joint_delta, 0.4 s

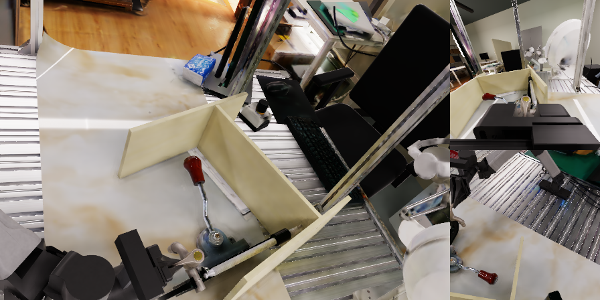R joints -40 131 92 35 -55 6, 541 -263 164, 96 27 -3, 27 -95 -14, 5. Camera 325 -509 765, 45 57 -68, 89 -30 34

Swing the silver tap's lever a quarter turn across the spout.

R492491471498519493495
